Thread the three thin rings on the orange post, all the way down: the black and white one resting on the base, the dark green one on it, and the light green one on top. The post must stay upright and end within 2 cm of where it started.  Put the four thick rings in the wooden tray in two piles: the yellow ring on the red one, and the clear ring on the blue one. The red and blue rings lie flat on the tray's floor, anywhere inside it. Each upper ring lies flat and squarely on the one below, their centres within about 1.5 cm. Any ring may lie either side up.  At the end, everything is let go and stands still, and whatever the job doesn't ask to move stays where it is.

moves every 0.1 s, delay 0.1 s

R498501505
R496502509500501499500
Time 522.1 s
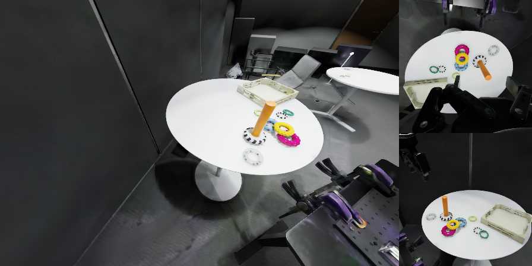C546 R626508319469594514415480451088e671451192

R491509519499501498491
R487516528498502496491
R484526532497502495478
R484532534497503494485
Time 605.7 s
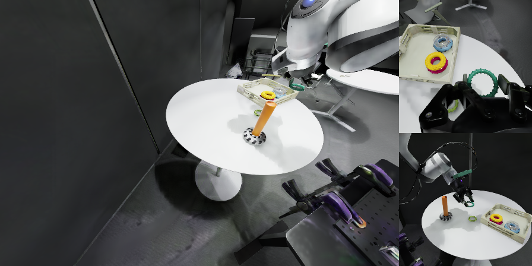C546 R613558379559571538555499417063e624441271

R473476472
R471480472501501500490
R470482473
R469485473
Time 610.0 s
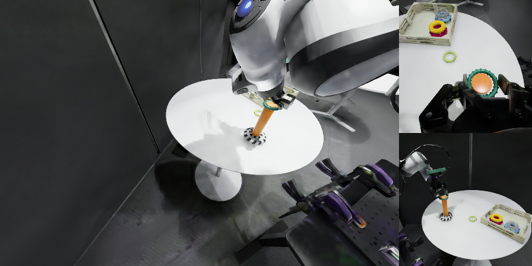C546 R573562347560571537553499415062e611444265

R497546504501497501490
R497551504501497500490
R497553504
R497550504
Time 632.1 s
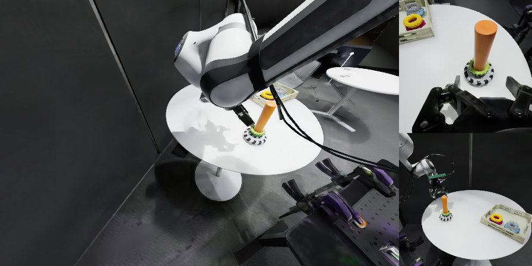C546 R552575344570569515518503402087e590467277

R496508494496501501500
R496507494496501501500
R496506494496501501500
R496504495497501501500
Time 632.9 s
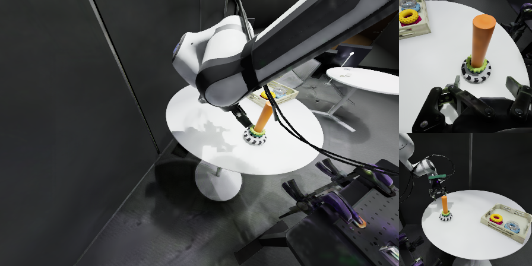C546 R551577343570571512517500401087e590468278

hold
hold
hold
hold
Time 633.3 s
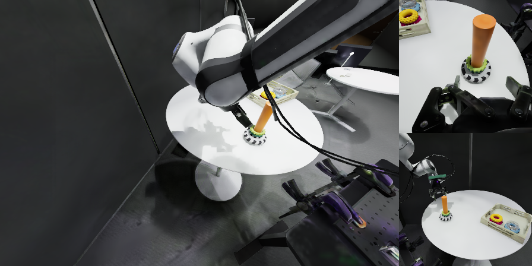C546 R551577343570571512517500401087e590468278

hold
hold
hold
hold
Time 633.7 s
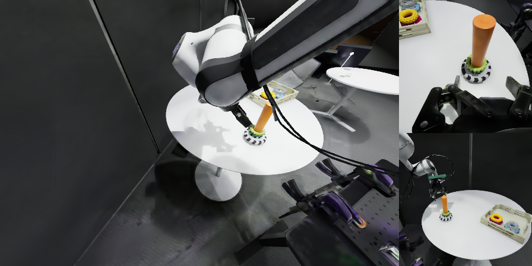C546 R551577343570571512517500401087e590468278

hold
hold
hold
hold
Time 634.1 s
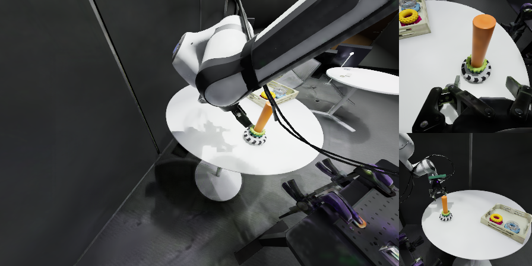C546 R551577343570571512517500401087e590468278

done
